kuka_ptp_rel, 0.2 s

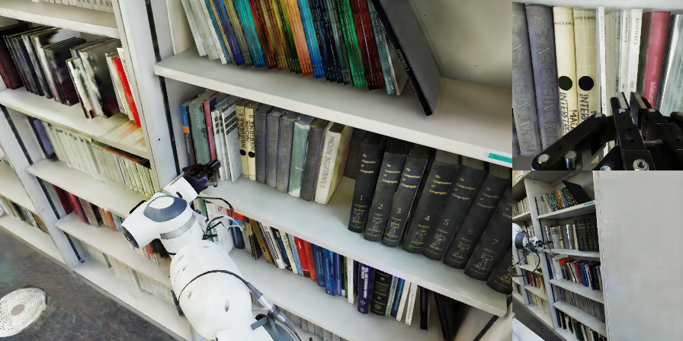R joints 19 26 30 -85 -116 119 109, 716 453 529, 99 -13 1, 13 99 -8, 10. Camera 13 -2 1145, 72 33 -61, 42 -91 1

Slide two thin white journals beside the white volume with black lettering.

PTP_REL {A1 -0.04, A2 0.52, A3 -0.16, A4 0.79, A5 -0.12, A6 0.36, A7 -0.24}
GRIP(9.8)
